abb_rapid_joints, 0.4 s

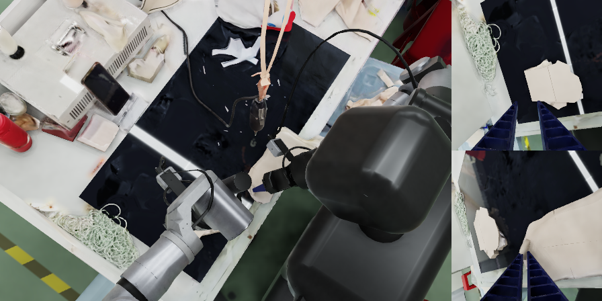R joints -8 -50 64 -136 10 54 27, 225 -39 31, 55 42 -72, -35 -66 -66, 8. L joints -92 58 -83 -131 68 86 8, 329 140 161, 34 12 -93, -26 -94 -21, 31. Camera 157 207 1226, 16 -23 -96, -83 -56 0
T_ROB_R: MoveAbsJ [-8.1,-49.6,64.2,-136.1,10.2,53.5,27.0], vmax, fine, tool0;
T_ROB_R: g_MoveTo 8.1;
T_ROB_L: MoveAbsJ [-91.6,58.4,-83.0,-131.5,67.6,86.3,7.6], vmax, fine, tool0;
T_ROB_L: g_MoveTo 30.5;

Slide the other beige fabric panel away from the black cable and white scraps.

T_ROB_R: MoveAbsJ [-10.4,-45.8,64.3,-133.8,9.7,55.9,26.2], vmax, fine, tool0;
T_ROB_R: g_MoveTo 0.0;
T_ROB_L: g_MoveTo 30.6;
